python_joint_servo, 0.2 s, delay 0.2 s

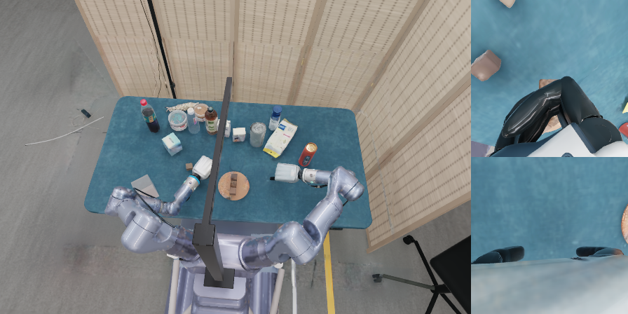R joints 53 -72 -19 -52 -127 78 10, 369 -230 107, 0 0 -100, 5 100 0, 62, tips -13 89 124, -24 140 140, -27 79 87, -39 82 70, -56 79 65. L joints -32 -102 -15 -90 67 58 56, 399 105 65, 16 -30 -94, 80 -51 30, 29, tips 8 97 112, 28 125 138, 30 80 88, 41 82 68, 57 79 64. Camera -170 -46 1295, 47 3 -88, 10 -100 2
right.servo_j([0.926, -1.259, -0.323, -0.911, -2.223, 1.368, 0.175])
right.gripper.move(0.062)
right.move_thumb(-0.013, 0.089, 0.124)
right.move_index(-0.024, 0.140, 0.140)
right.move_middle(-0.027, 0.079, 0.087)
right.move_ring(-0.039, 0.082, 0.070)
right.move_little(-0.056, 0.079, 0.065)
left.servo_j([-0.566, -1.788, -0.260, -1.577, 1.177, 1.020, 0.983])
left.gripper.move(0.029)
left.move_thumb(0.008, 0.097, 0.112)
left.move_index(0.028, 0.125, 0.138)
left.move_middle(0.030, 0.080, 0.088)
left.move_ring(0.041, 0.082, 0.068)
left.move_little(0.057, 0.079, 0.064)

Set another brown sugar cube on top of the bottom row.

right.gripper.move(0.067)
right.move_thumb(-0.013, 0.089, 0.123)
right.move_index(-0.024, 0.139, 0.140)
left.servo_j([-0.601, -1.848, -0.157, -1.494, 1.359, 1.079, 1.097])
left.gripper.move(0.000)
